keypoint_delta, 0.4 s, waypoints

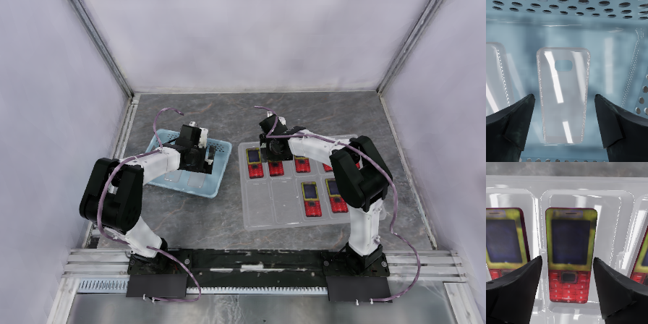R 97 831 493, -6 88 48, 100 2 8, 64. L -190 831 454, 9 88 47, 98 0 -20, 80. Camera 857, -2 87 50, 100 3 0

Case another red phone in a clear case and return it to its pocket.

R500496503503501504512497499 L500500500504500499496500501
